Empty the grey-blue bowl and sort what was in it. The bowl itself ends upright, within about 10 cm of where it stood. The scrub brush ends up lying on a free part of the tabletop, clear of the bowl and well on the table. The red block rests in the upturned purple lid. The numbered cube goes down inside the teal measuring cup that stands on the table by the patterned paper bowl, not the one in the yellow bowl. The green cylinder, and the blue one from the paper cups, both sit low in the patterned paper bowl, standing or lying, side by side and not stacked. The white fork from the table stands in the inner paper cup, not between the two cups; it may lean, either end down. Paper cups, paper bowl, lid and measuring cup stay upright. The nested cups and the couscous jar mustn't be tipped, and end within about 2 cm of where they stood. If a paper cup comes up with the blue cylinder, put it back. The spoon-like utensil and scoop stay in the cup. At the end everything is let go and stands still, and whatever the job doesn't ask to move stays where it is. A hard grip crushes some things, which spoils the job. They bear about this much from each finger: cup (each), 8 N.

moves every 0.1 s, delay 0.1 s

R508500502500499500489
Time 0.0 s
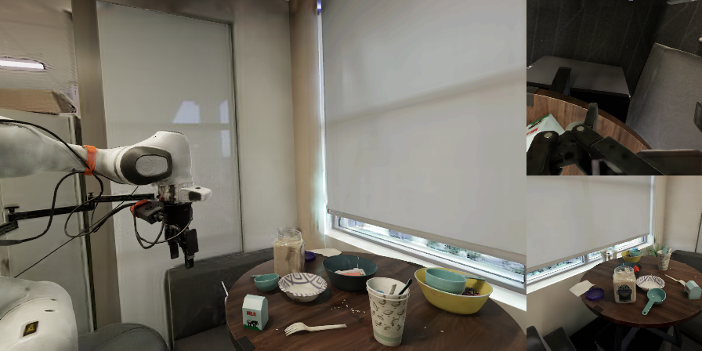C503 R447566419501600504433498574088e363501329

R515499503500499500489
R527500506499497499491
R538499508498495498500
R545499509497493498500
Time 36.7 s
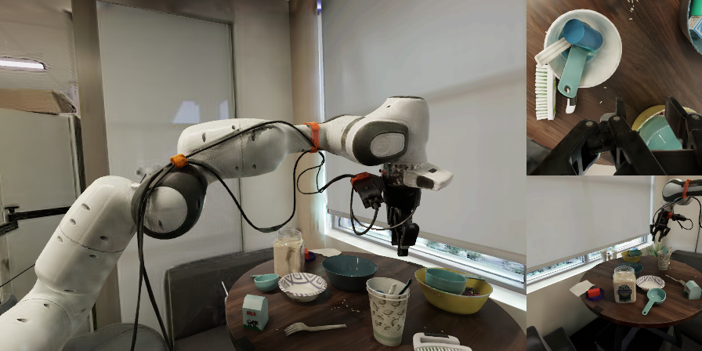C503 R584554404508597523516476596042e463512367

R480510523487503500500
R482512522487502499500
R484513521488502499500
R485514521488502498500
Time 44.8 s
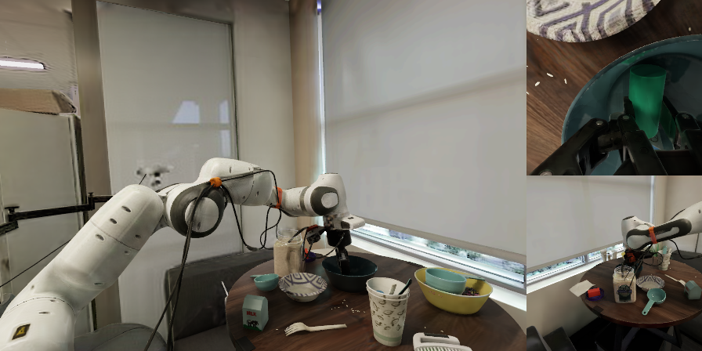C503 R568597453511599490518508598029e460521395

R492459498
R483457497502501500490
R475458495504501500490
R465467493505502500490
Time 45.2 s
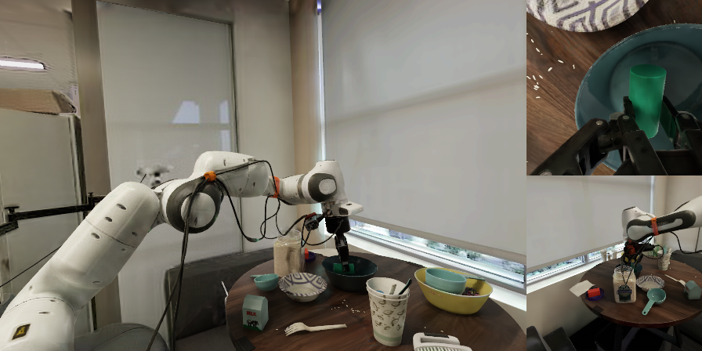C503 R568585454513599491518506598029e458518393

R457477491505502501490
R452489491506503501490
R450498491507503501490
R449507491508503500490
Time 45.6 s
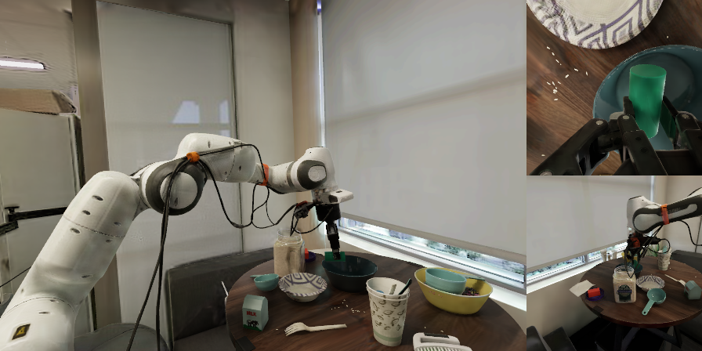C503 R559576452514599495520502598029e450507388

R449511490508503500490
R449516489508503500490
R451517489508503500490
R461514490507503500490
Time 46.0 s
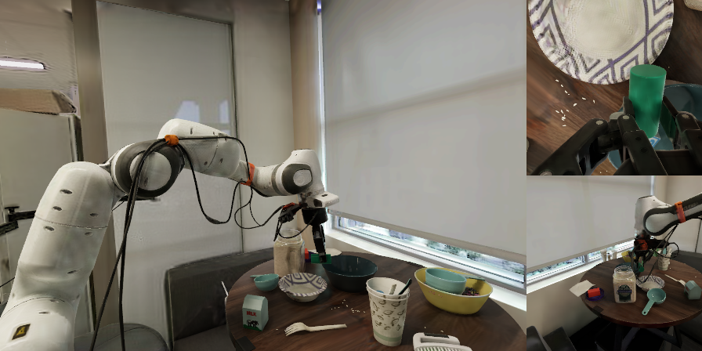C503 R548578451516599500521497598029e440498382

R467514491506502500490
R472513493506502500490
R476512495505502500490
R479511496505503500490
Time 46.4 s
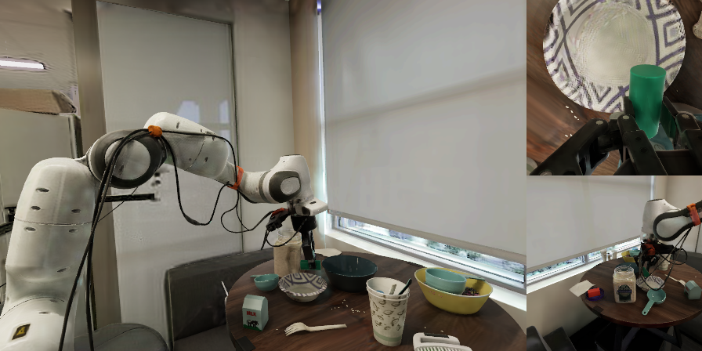C503 R540582449516599503522493597029e433493378

R483508497505503500490
R487507498504502500490
R490508499504502501490
R491508500504502501490
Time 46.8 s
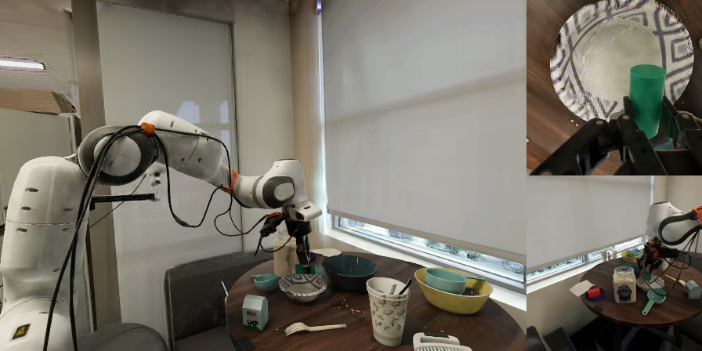C503 R536584448517598505523491597029e430492376

R492509501504502501490
R493509501504502500490
R494506501504502500490
R495504501503502500490
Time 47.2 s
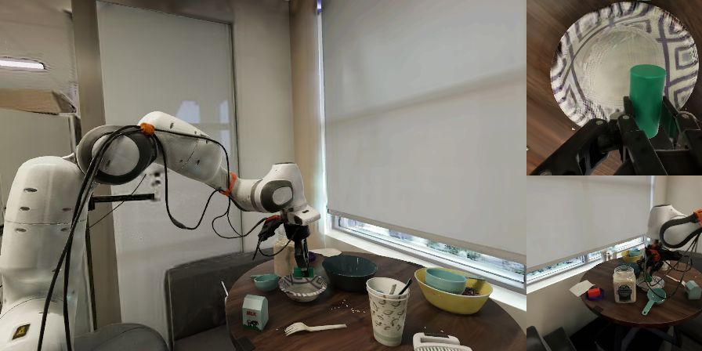C503 R535587448517598506523490597029e430492376

R496501501503502501490
R496500501503502501490
R497499501503502501490
R497499501503502501490
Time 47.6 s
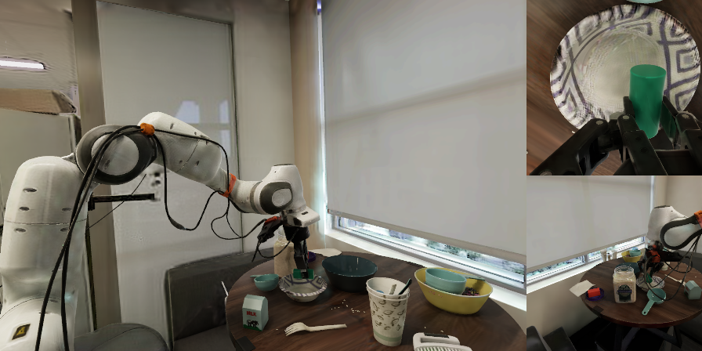C503 R534588448517598506523490597029e430491376

R497500500
hold
hold
hold
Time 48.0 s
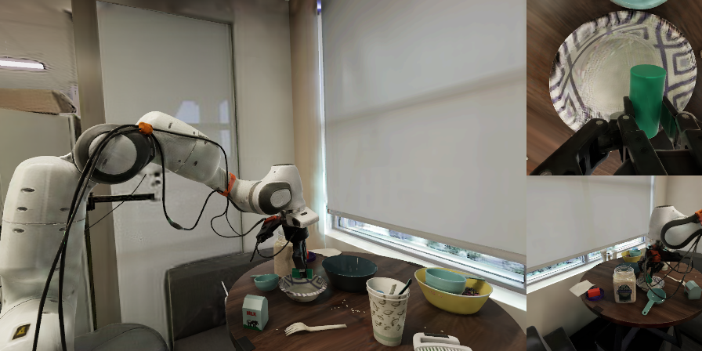C503 R533587448516598508525488596029e429491375

hold
hold
hold
R501508501500499501490
